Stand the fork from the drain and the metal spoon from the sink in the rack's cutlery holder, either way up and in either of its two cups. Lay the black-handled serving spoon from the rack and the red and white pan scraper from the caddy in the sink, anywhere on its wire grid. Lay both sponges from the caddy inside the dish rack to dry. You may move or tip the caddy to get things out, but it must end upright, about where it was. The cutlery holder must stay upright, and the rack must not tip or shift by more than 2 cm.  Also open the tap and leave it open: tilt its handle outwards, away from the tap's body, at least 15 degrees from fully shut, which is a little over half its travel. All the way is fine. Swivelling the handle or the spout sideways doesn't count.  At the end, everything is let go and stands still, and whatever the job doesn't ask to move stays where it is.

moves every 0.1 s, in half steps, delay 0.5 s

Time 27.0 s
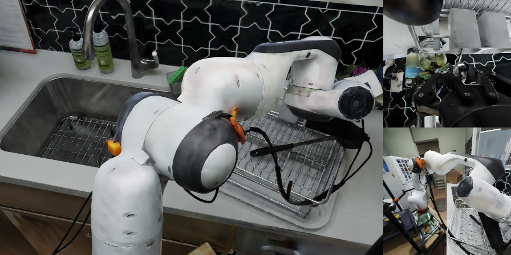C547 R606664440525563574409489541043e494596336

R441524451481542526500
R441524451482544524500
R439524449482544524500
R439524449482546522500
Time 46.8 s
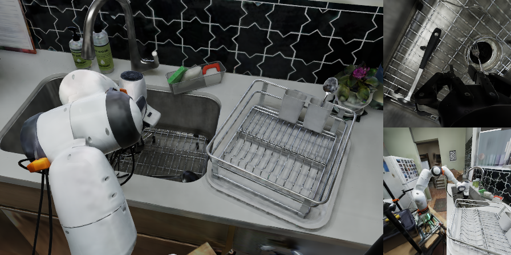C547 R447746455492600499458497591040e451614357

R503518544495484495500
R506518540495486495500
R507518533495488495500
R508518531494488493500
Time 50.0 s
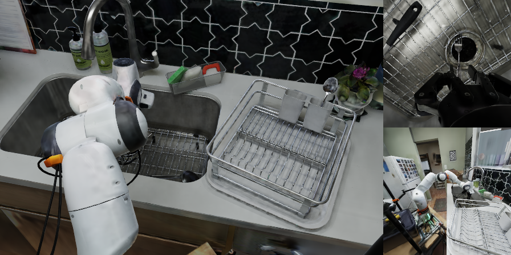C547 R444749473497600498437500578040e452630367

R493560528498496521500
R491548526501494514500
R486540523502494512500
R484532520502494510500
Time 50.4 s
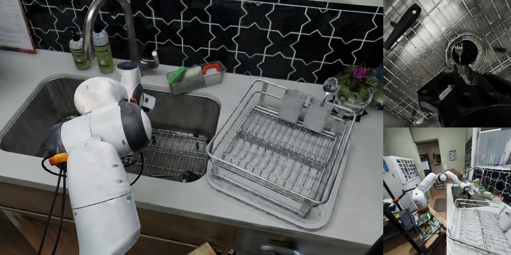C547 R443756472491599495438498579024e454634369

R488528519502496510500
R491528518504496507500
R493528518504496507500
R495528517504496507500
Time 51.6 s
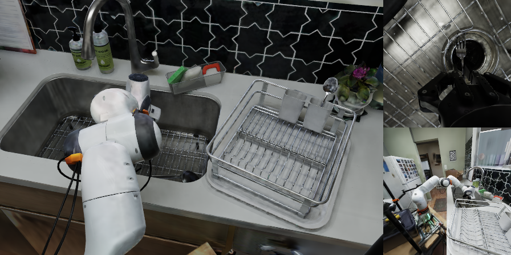C547 R442768473486599493438497578024e457645373

R497504507
R496500503
hold
hold
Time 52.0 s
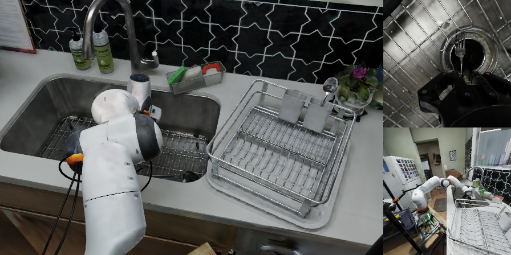C547 R442769474483598493437495578024e458646374

hold
hold
hold
R502500498500500498476
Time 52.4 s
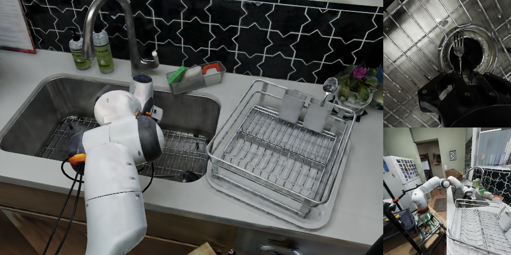C547 R442770475482598494437493577024e458647374

R502500498500500498476
R502500498500500498480
R502500498500500498489
R502500498500500498494
R502500498500500498494
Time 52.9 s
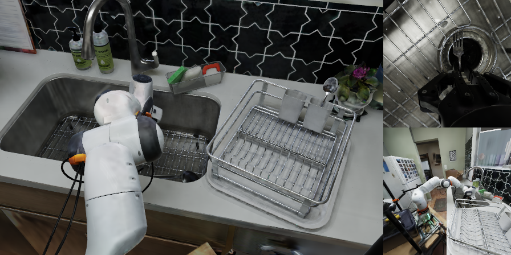C547 R442770475482598494437493577021e458647374

R502500498500500498494
hold
hold
hold
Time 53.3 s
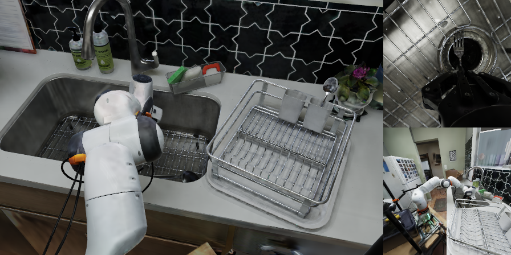C547 R442770475482598494437493577006e458647374

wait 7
R502480498510502488495
R499460496520502476495
R511436506528500466495
R520416510529500463495
R540388494527498470495
R560372475524498477495
R581366455517496484495
R592366438514494491495
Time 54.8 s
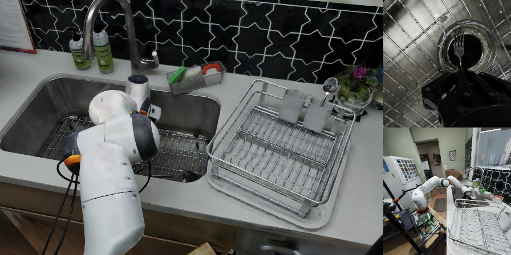C547 R443767478492600502436493576006e454643372

R594370430511490494495
R591372424509486496495
R587374427509482496495
R582374430511480496495
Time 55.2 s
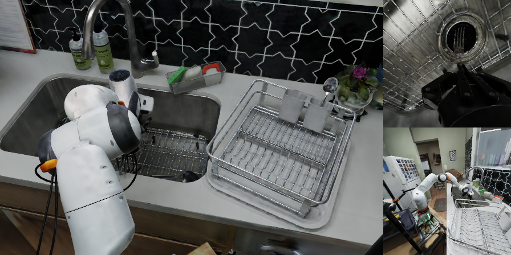C547 R450751480507598517433492574006e449630365

R581374437511480496495
R580374443511480496495
R581374449511480496495
R581372455513480495495
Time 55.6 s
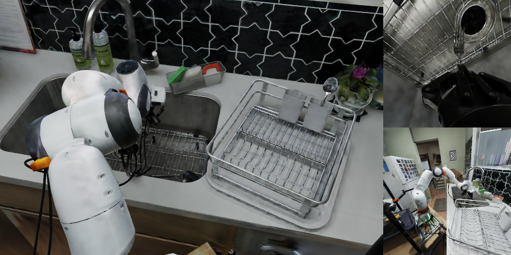C547 R466733473511597523431490572006e453613356

R583372459513480495495
R584372462513480495495
R585372466515480495495
R588370470515478495495
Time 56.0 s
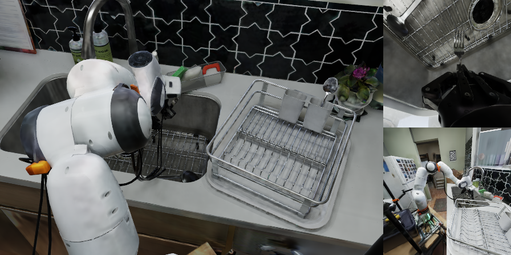C547 R480715467513595530427489567006e460600345

R589372474517478494495
R593372475517478494495
R595376477519478492495
R597378476519478492495
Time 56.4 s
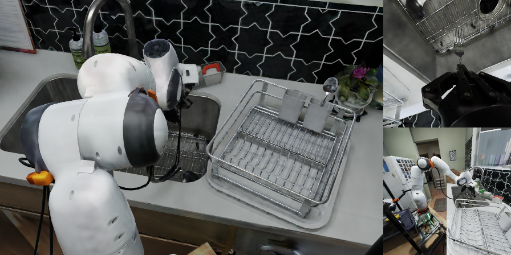C547 R494697462513592537423486562006e467592333

R600384478521478492495
R602386479521478494495
R608394480525476493495
R613398483527476490495
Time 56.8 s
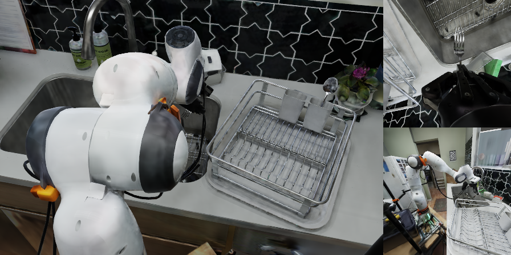C547 R510679459513588545418484555006e475587322

R607412486526478489495
R598424492524480487495
R589434498524482487495
R562446506518486488495
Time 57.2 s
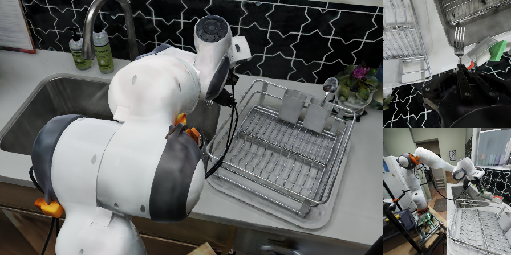C547 R526663455511583555413481546006e480584313

R567452507520488486495
R573456508521488483495
R587456505523486483495
R573462508519490484495
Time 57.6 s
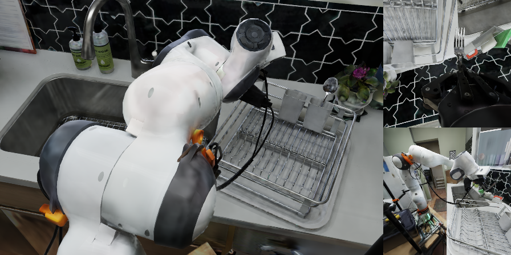C547 R542654450508576565410478537006e483584309

R578466511518492480495
R578472515520492478495
R585476517520492478495
R577480517518492478495
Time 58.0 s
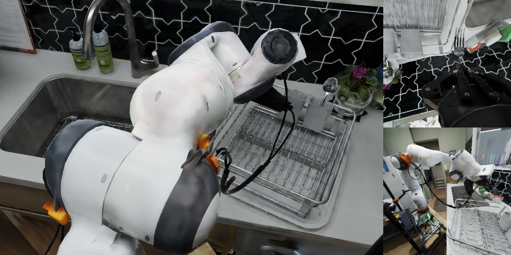C547 R553650448508569572408478531006e484584308

R569482521514494477495
R562482522514496477495
R554482524512498479495
R548484523510498480495
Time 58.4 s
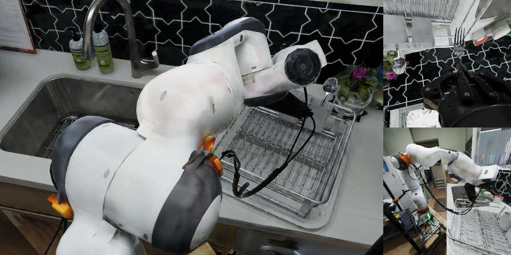C547 R564649446510561578406480528006e484584310

R543484522509498482495
R539482523509498484495
R535482521509496484495
R533482522509496484495
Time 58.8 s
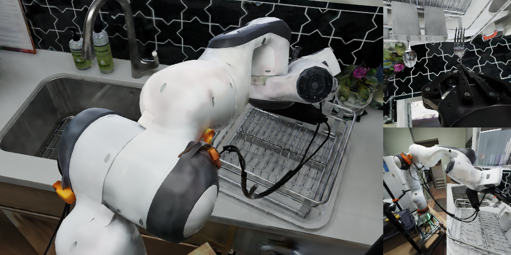C547 R572649445514555582405485527006e484585314

R533482522507496486495
R531482520507496486495
R525480521506496489495
R519480523504496489495
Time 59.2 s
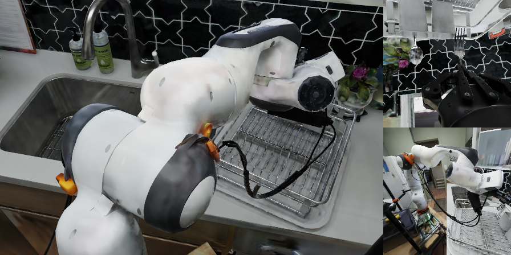C547 R576650445518552584405488528006e484586317

R515480523504496491495
R513480522504496491495
R513480522504496491495
R510484518502496491495
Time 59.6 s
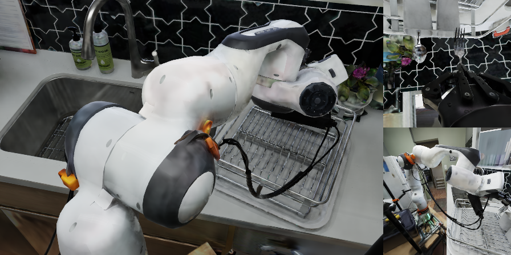C547 R579650445519549585404490528006e484586319

R507492513
R504498507
R501500504
hold
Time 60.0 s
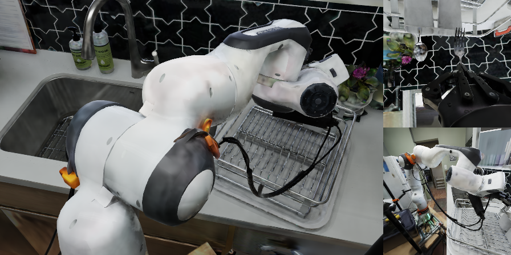C547 R580649446520548586404491527006e484587320

hold
R497498496
R497498496
R495498497
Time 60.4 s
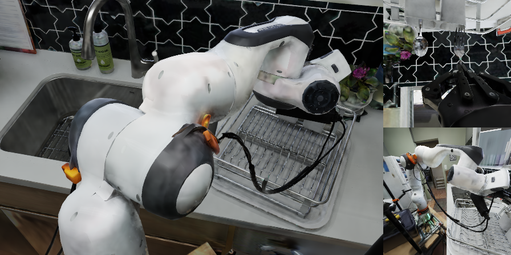C547 R581648448520547586404494526006e484587322

R496498499
R496498499
R497498496
R497498496
R507502513504500499495
R518504527507498496495
R527510541511498494495
R539516551511498492495
R535532540504500491495
R526546529499500494495
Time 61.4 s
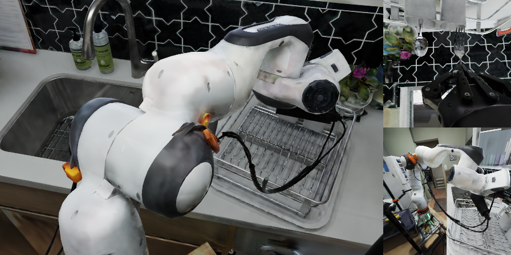C547 R581648448520547586404494526006e484588323

R515560515497500495495
R509566506
R508574498
R504580491
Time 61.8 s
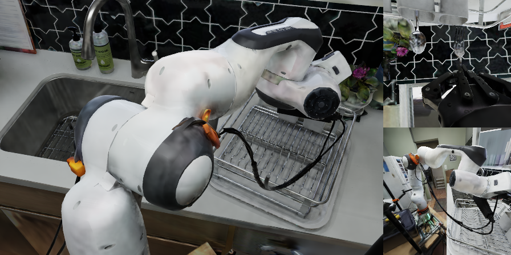C547 R583648452519540590403493524006e484589327

R501578485
R500556488
R498548490
R499542494
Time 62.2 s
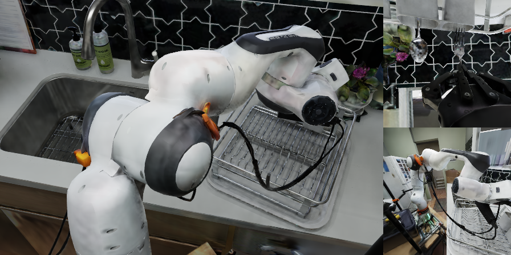C547 R584656454520539590403495524006e484592333

R499542494
R499542494
R499540494
R499536494
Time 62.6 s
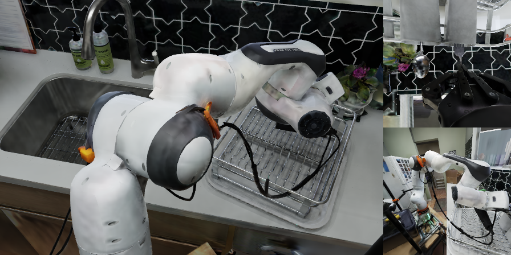C547 R584664453521540589403495524006e485593335

R499534496
R501534494
R501530496
R501526496
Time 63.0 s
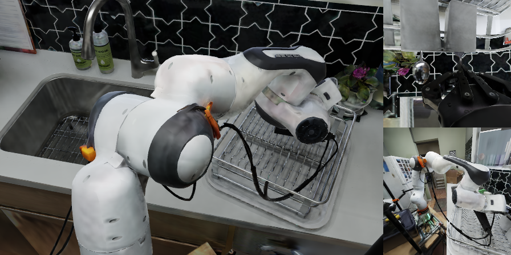C547 R584668452520540590403495524006e485594336

R501520496
R499516496
R499516496
R499514496
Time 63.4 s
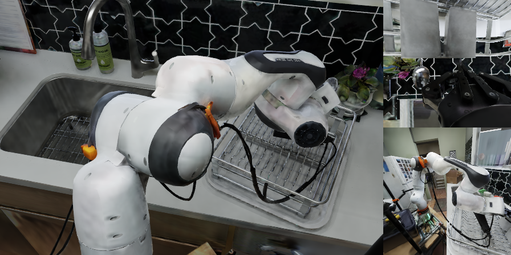C547 R584671452520540590403495524006e485594337

R499514496
R502510498
R502504500
R500500500
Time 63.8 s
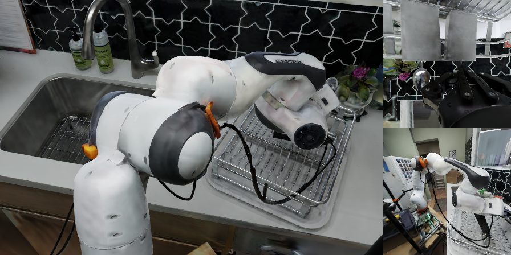C547 R584672452520540589403496524006e485595338

hold
R500498500500500500529
R500498500500500500529
R500498500500500500526
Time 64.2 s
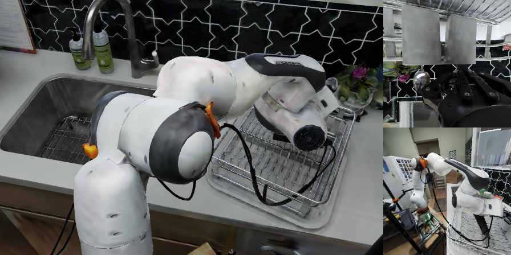C547 R584674451520541589403496524006e485595338

R500498500500500500517
R500498500500500500508
hold
hold
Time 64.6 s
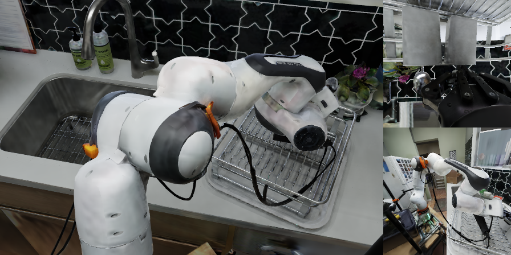C547 R584674451520541589403496524017e485595338

hold
hold
hold
hold
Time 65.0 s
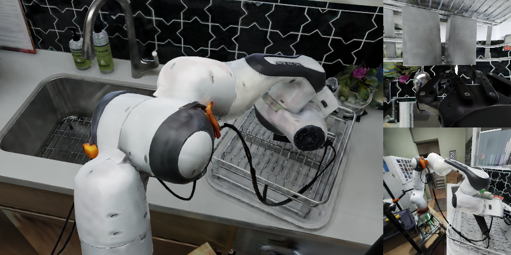C547 R584674451520541589403496524034e485595338

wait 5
R483472477497500505500
R466448454494498509500
R439446463484498524500
R414452479479498535500
R420472490482500532500
R415490505480502531508
R413504514476504533508
R421508514475506530505
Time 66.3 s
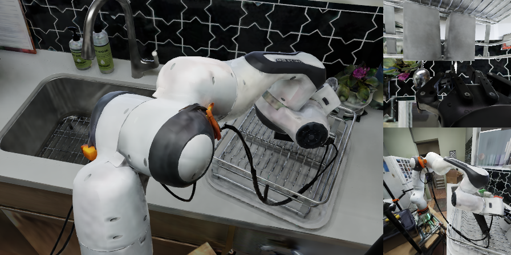C547 R582669449518543588403495522034e485593334

R418506521477510529500
R415504525477512527500
R412502530477512527500
R409502533477514525500
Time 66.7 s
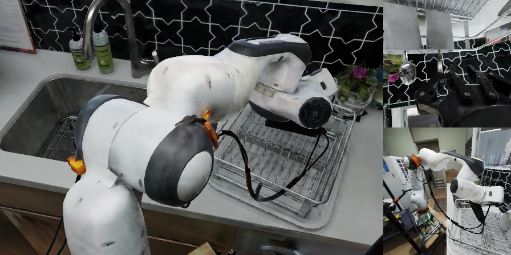C547 R570663450508553584404481520042e483589327

R411502534478516523500
R414500538480518520500
R440500528487516515500
R440500528486518513500
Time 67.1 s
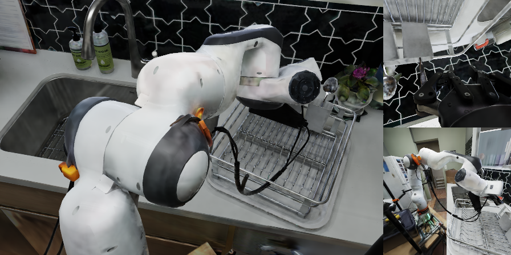C547 R558664455501563577408471525042e481588325

R437502529486518513500
R426504536484520513500
R441502530487516509500
R439504533487518509500
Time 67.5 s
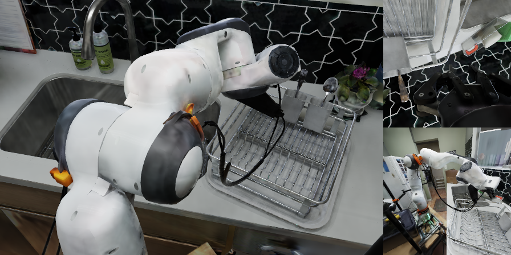C547 R544664460497571571412464532042e479588325

R438506535487520509500
R428508539486522509500
R446510535489520504500
R444512538489520504500
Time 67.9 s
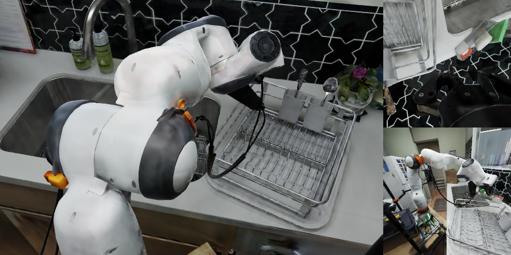C547 R533664464496575566417461539042e477588325

R443514540487522505500
R433516544485524505500
R448514537488520502500
R444514538486520503500
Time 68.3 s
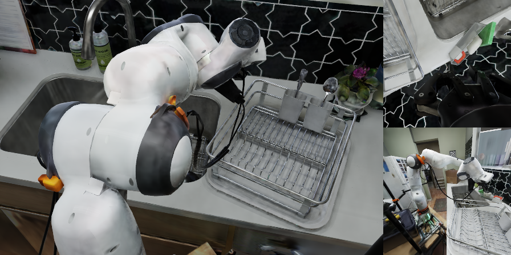C547 R521664468495579561422459547042e474588327

R442516538485520505500
R437514539485522505500
R448512535486518503500
R453512532488518502500
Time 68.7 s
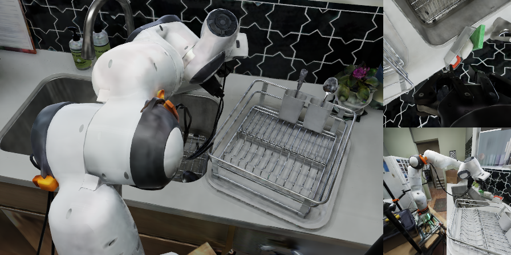C547 R512665473497581558427459554042e471589329

R463512528488516502500
R468510525488516500500
R474508522490514500500
R478508521490514500500
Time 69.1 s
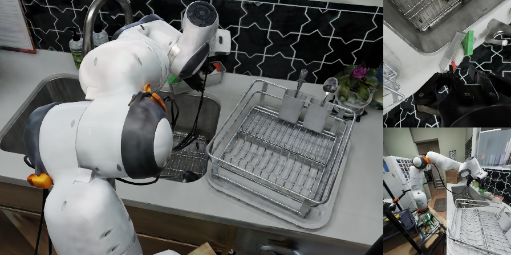C547 R502667477497584554432459561042e467591332

R481508518492512500500
R485508515491512498500
R487508515491510498500
R484506513491510498500
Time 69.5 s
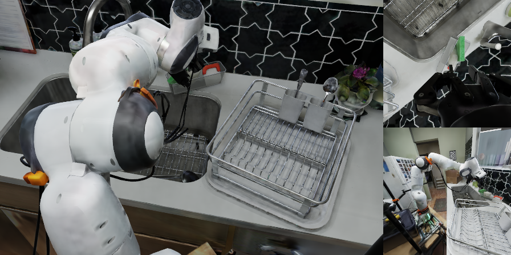C547 R495668480498586551436459565042e464593335

R484506513493510497500
R490506512493510497500
R496506509495508497500
R499506506495508497500
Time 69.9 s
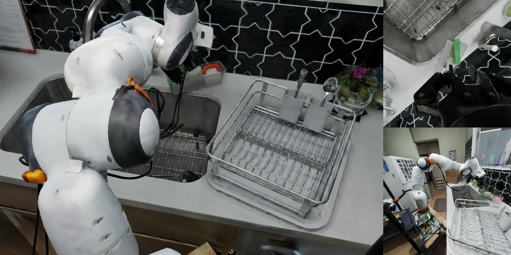C547 R492668482498587549438460568042e462594337

R503504504495508497500
R503504504495506497500
R501504504495506497500
R499504504495506497500
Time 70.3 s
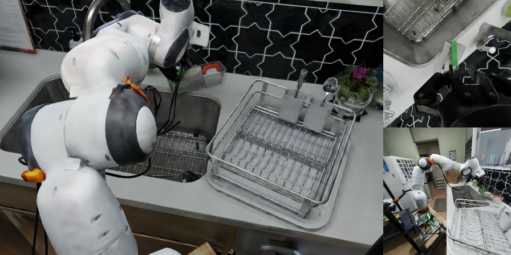C547 R490669483498587548439460569042e461595338

R499504504
hold
hold
hold
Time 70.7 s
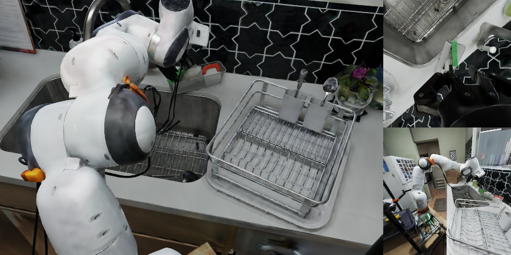C547 R490669483499588548440461570042e461595338

R502498498
hold
hold
hold
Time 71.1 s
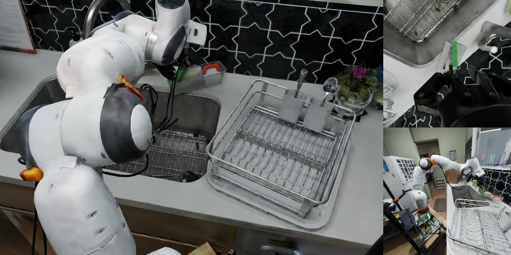C547 R490669484501589546441463572042e460596339

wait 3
R505518505502490502500
R510534510502484502500
R513542514502480502500
R512546520502484502500
R507544523502488502500
R500536529504492501500
R497524527506494501500
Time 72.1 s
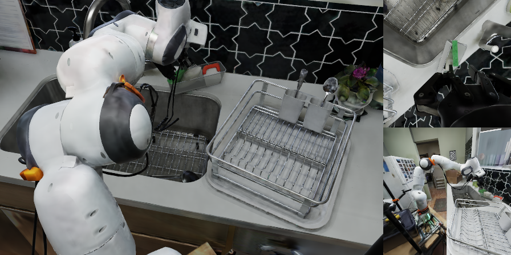C547 R491670484500589546440464571042e460597340

R499520527506496501500
R502518528506496501500
R504518528506496501500
R504520530508496498500
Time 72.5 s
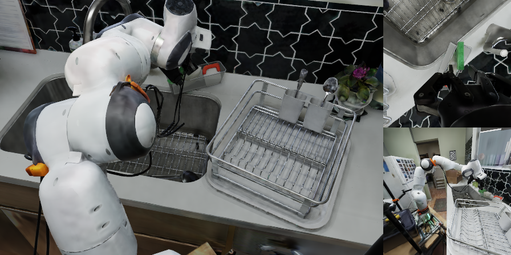C547 R492676484498590544437464569042e461598343

R504522530508496498500
R504516528508496498500
R505512525508496500500
R507506523508496500500
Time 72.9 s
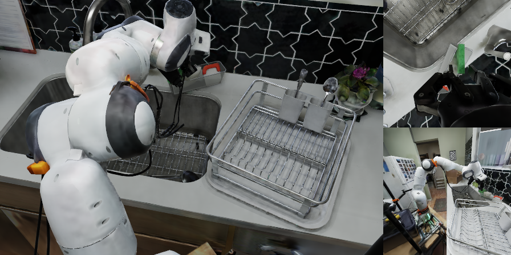C547 R491679485497590544437464569042e460599344

R506504521508496500500
R506502519508496500500
R504504520508496500500
R505504515506498499500
